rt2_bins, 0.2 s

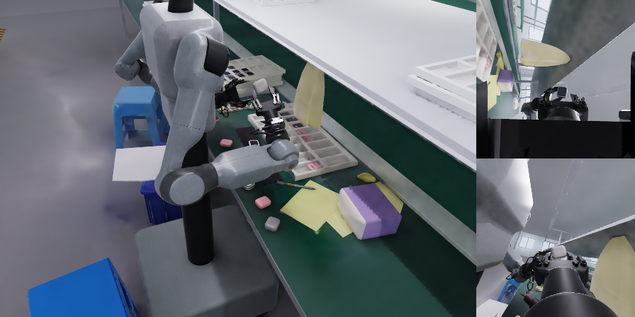R 262 -28 338, 15 93 32, 95 -23 23, 52. L 242 27 310, 42 -78 46, -15 44 88, 68. Camera -251 -1084 878, 30 75 -59, 93 -37 0

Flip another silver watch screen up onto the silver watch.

0 128 128 128 128 128 128 184 128 128 131 123 136 129 59
